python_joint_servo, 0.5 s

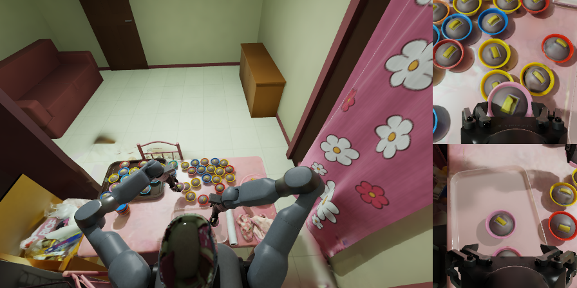R joints 64 55 -113 124 91 -23 -5, 335 -24 116, 7 41 -91, 99 -16 0, 103. L joints -22 -41 62 -81 -32 41 57, 555 178 82, 10 -33 -94, -96 -28 0, 72. Camera -81 -64 1206, 67 -2 -74, -5 -100 -2
right.servo_j([1.115, 0.966, -1.967, 2.170, 1.580, -0.407, -0.082])
right.gripper.move(0.103)
left.servo_j([-0.386, -0.723, 1.084, -1.417, -0.567, 0.717, 0.986])
left.gripper.move(0.072)

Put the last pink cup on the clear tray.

left.servo_j([-0.738, -0.527, 1.574, -1.937, -0.942, 0.726, 0.589])
left.gripper.move(0.070)
